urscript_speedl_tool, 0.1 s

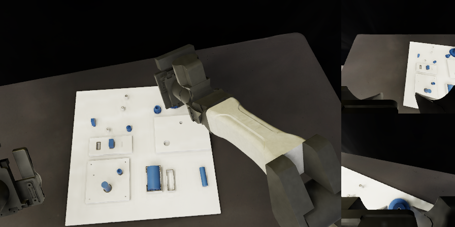R 6 696 418, -36 61 71, 89 -1 45, 53. L -292 544 121, -19 70 69, 97 2 25, 74. Camera 754, 0 89 45, 100 1 0

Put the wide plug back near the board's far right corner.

speedl(in_tool([-0.025, -0.134, -0.028, -0.22, -0.10, 0.16]), a=5) # right
rq_move(75) # right
speedl(in_tool([0.000, 0.000, 0.000, 0.00, 0.00, 0.00]), a=5) # left
rq_move(0) # left
